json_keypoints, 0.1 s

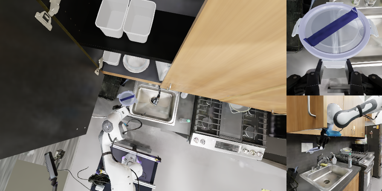R 504 174 387, 42 -1 -91, -1 -100 0, 41. Camera 460 -4 1379, 18 5 -98, 27 -96 0
{"arm": {"points": [453.0, 174.2, 496.2, 504.1, 204.2, 387.4, 503.4, 143.1, 387.4]}}

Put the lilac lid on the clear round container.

{"arm": {"points": [418.6, 170.0, 568.6, 485.3, 175.3, 468.4, 483.7, 154.2, 468.5]}}
